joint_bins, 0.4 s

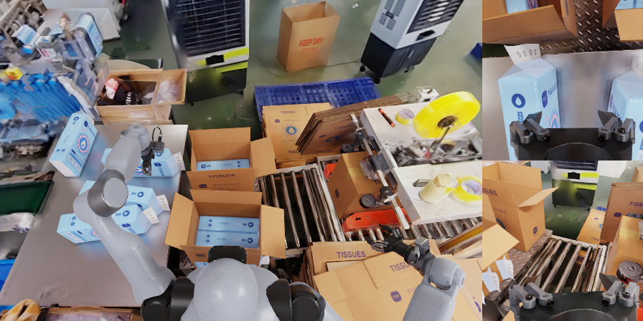R joints -123 37 108 93 38 -23 -78, 302 -568 513, 71 39 -58, 50 -87 3, 90. L joints 102 62 -38 -70 -54 1 58, 601 415 530, 17 12 -98, -98 2 -17, 88. Camera -114 -41 1619, 57 2 -82, 2 -100 -1

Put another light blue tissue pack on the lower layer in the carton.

128 128 128 128 128 128 128 255 180 123 114 217 135 93 146 254
